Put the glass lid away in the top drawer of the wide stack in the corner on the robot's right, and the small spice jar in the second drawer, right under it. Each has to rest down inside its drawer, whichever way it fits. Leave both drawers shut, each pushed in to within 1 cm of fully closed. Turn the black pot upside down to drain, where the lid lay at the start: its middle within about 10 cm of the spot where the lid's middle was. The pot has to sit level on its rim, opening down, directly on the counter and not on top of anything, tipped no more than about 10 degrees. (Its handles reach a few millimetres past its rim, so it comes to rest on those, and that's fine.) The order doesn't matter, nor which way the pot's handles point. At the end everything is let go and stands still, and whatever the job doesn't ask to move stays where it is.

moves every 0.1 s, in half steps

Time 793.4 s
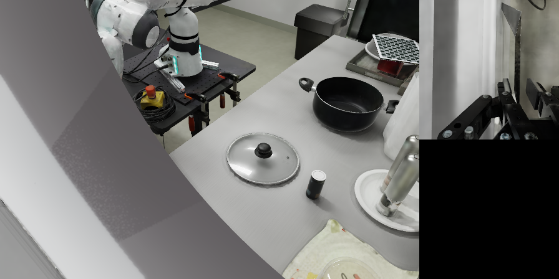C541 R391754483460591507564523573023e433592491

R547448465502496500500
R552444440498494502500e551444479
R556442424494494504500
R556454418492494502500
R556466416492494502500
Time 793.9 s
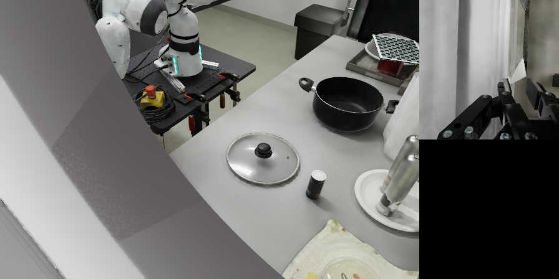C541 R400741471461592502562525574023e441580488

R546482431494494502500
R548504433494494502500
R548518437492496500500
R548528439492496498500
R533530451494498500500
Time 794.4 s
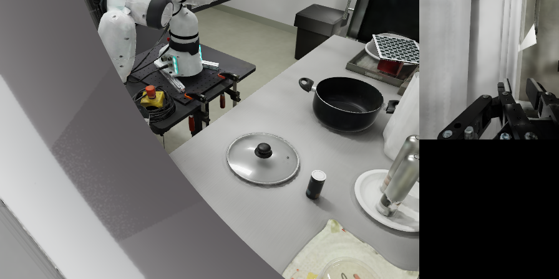C541 R408738461463593496560527575023e445576487

R525534451494498502500
R523538453494498502500
R523542453
R523546457494498502500
R519548461
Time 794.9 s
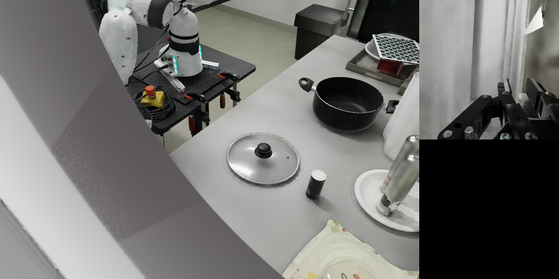C541 R412738456465593493560528575023e445576487

R517550466496500502500
R517550466
R517550466496500502500
R519548465e504550494
R515546470
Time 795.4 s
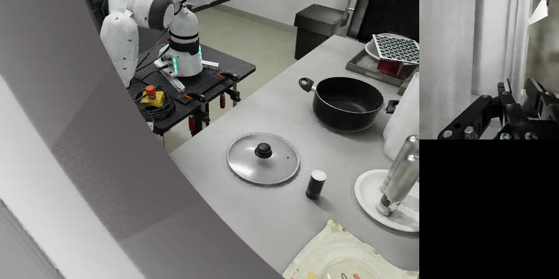C541 R414739453466594492560528575023e445577486

R511544476
R505542480
R502542484
R502542484
R502542484
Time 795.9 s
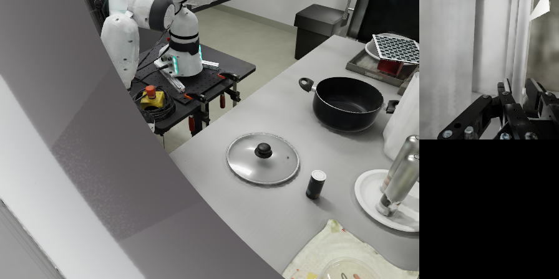C541 R415741451466593491560529575023e446578486

R502538486
R502532492
R500520494
R498508496
R498498496
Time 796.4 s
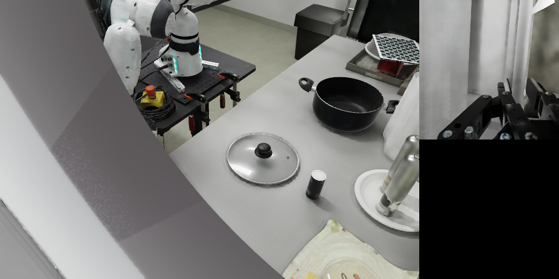C541 R415746450465593491559530575023e446584486

R498492498
R500492502
R500492504
R500492504
R500492504
R500492504
R500492504
R500492504
R500494506
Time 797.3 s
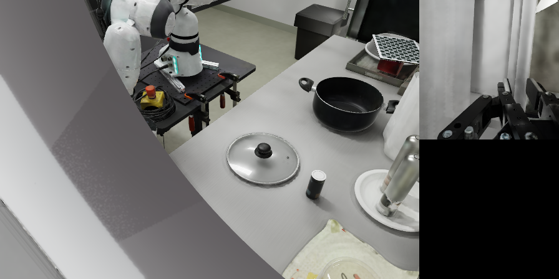C541 R415745449464593491559530575023e446583486

R500496506
R500496506
hold
hold
hold
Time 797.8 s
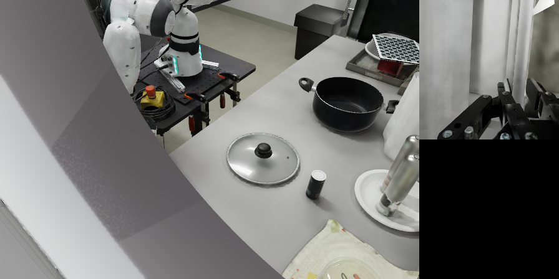C541 R415745450465593491560530575023e446583486

hold
hold
R504518498500498498521
R506536496500498498521
R508552496500498496519
R512568492498498496510
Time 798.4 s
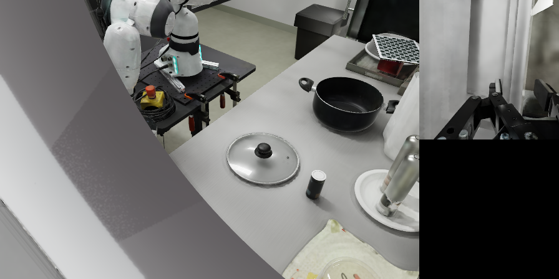C541 R415746451465593492559529575043e446584486

R512578488
R514584484
R509568482
R505550482
R508534490
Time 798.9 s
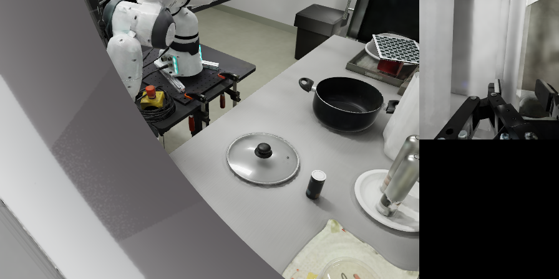C541 R417755451466594492559528576045e445592486

R512524496
R518520503498502496500
R520520507498502496500
R526518515498502492500
R533518521498502488500
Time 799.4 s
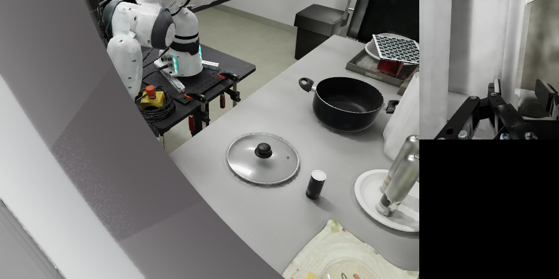C541 R418755452467594491558528577045e444592486

R545518531499502480500
R555516540501502472500
R563516548503502464500
R572514554505502460500
R563514546505504468500
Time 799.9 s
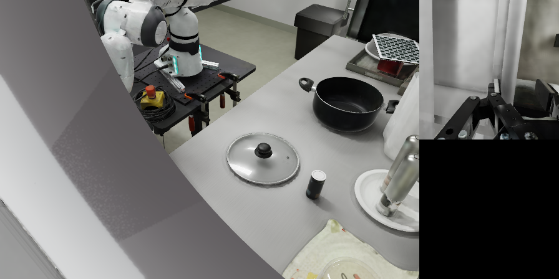C541 R422755455479597491560521577045e438592489

R561514544505504470500
R557514540503502474500e468516517
R555514536503500474500
R547514529503502478500
R545514527503502478500
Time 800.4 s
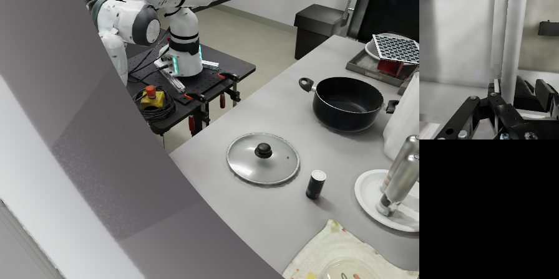C541 R427755460490599492563512577045e434592491

R545514525503502480500e482520511
R545514525503500480500
R545514525503500478500
R545514525503502478500
R543514521501502482500
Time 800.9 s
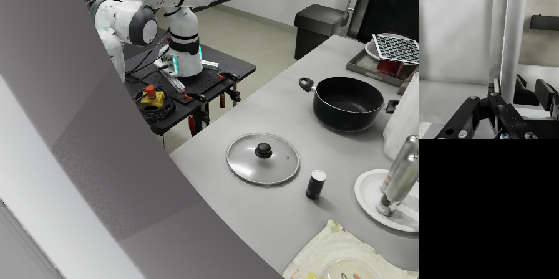C541 R429754462497600493563507577045e431592492

R536516517502502486500
R532516513502502488500
R530516511502500490500
R530516511502500490500
R530516511502500490500
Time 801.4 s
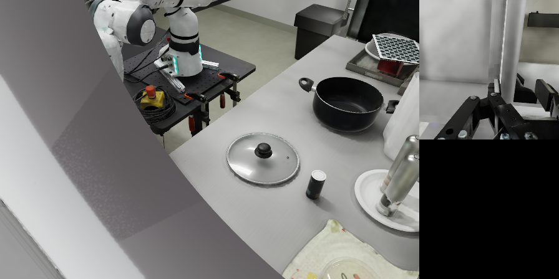C541 R430754463498600493564506577045e430593493

R530516509502500490500
R528516509502500492500
R524516507500500492500
R518514503
R512512502e500516500
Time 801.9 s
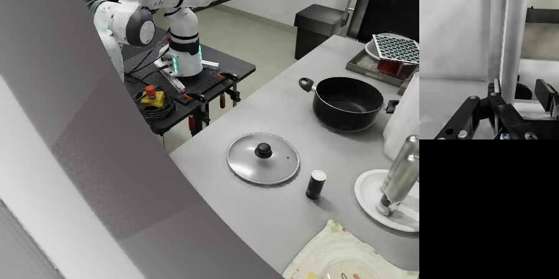C541 R433755465502600494564503577045e430594493

R504510500e504512500
R498506496
R492502494
R490498492
R488496494
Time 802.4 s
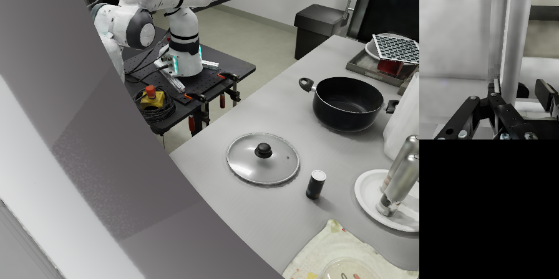C541 R435757465504600494563502577045e430596493

R488496494
R490496494
R490496492
R492496492
R494496494
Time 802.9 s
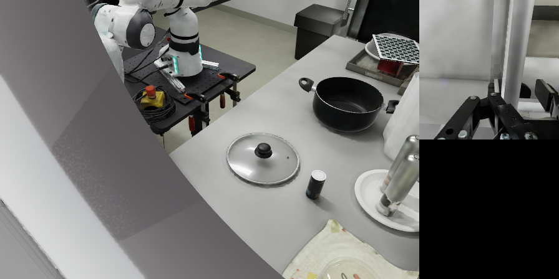C541 R434757464504600493564503577045e430596493

R494496498
R496498500
R496498502
R496498502
R498496500
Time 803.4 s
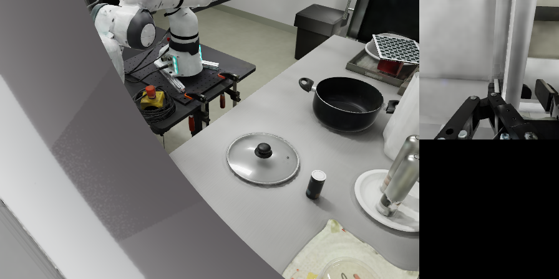C541 R434757464503600493564503577045e430596493

hold
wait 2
R494470492498502508523
R488446484496502516523
R485422478495502522521
R487406476495502524512
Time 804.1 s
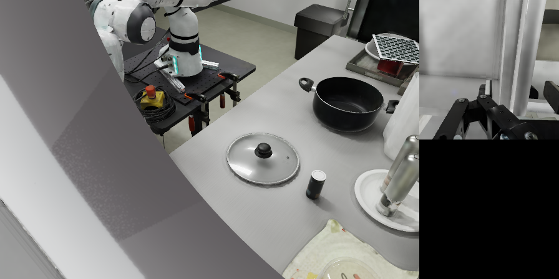C541 R431751461497600491564508576066e431590492

R491394478495502526500
R491388482495504526500
R493378482495506530500
R491370482495510532500
R491364482493512532500e568356512
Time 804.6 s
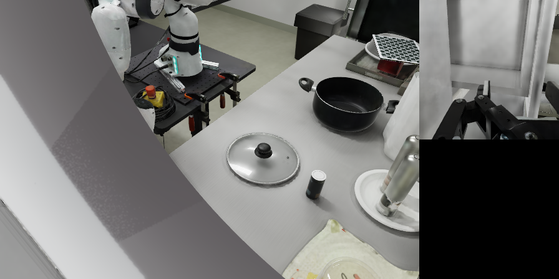C541 R430732452482597486564522574067e440570491

R493360482493514532500e569358522
R504360490493514528500
R510360498493514526500
R526362503493512522500
R540364505495510518500
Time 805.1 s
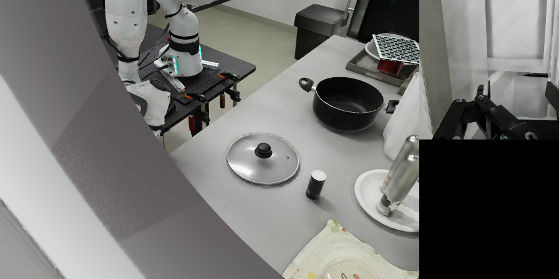C541 R434709444468593480566537565067e452548495

R558364508492508512500
R570364512492504508500
R582368516492504504500
R593372517492502500500
R601382517494500498500
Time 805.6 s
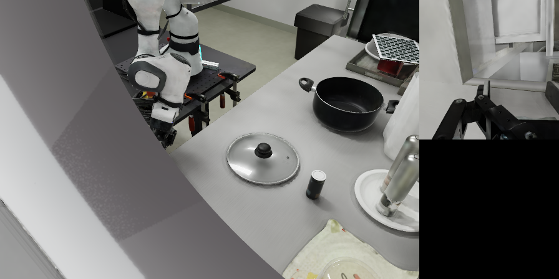C541 R451686440468591473569542559067e463530506

R610390515494500494500
R598410513496498496500
R584430512498498496500
R572446512502498498500
R546464513
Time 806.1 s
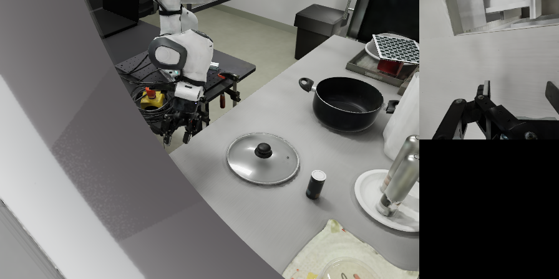C541 R472670438475591467572540557067e469521518

R546472509504498500500
R552474505504496498500
R564472498504496496500
R552478501
R556480498504496496500
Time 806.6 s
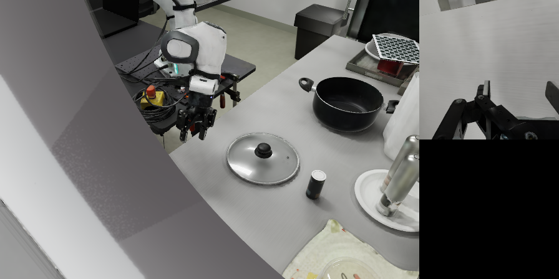C541 R485665436480592466574537557067e472518521

R560482494504496496500
R570482488504496494500
R556486488504496496500
R560488482504496496500
R561490480504496496500
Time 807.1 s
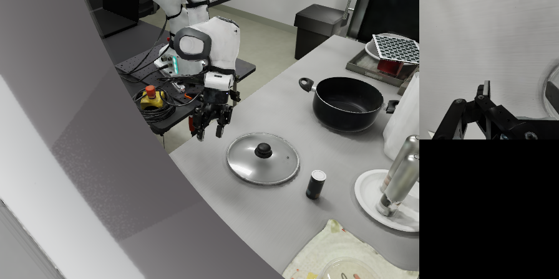C541 R499661433487593466576532557067e474518522

R571492476504494494500
R557498478504494496500
R561504476506494496500
R567508472506496494500
R577510468508496492500
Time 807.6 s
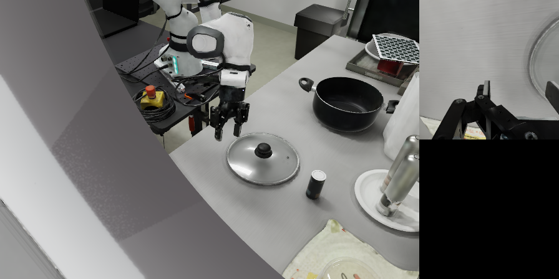C541 R513657429494593464577528558067e476519521

R561514472508496496500
R563516472508494496500
R567518470508494494500
R577518466508496492500
R563518470508496494500e517530462
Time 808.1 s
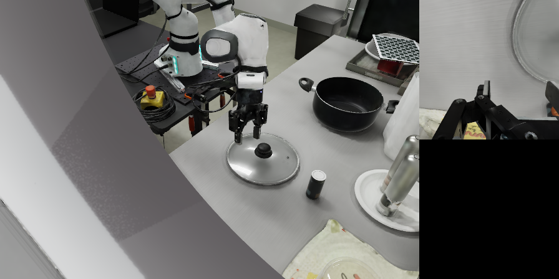C541 R527656425501594465578521559067e478522516

R567520468508496494500e519532459
R571520466508494494500
R579518462506494494500
R561520468506496496500
R565520468508496494500
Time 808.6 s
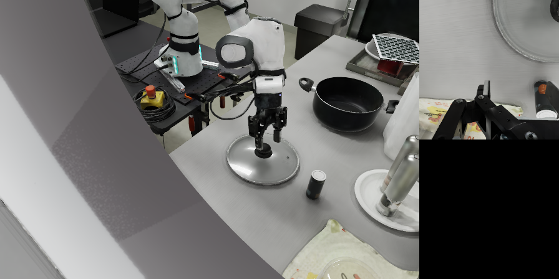C541 R542656420508593465578516560067e482526512

R569520466508496494500
R579520462508496492500
R563520466508496494500
R567522466508496494500
R571520464508496492500
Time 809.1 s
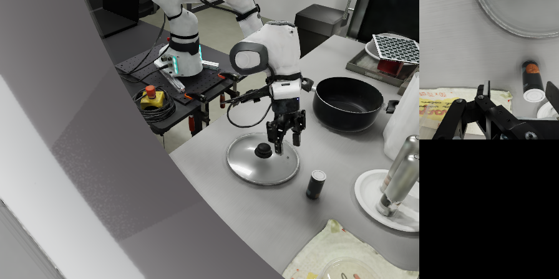C541 R555656415515593466579510561067e484531506

R579520464508496492500
R567520468508496494500
R559520470508496496500
R551520471508496496500
R543518473508496496500
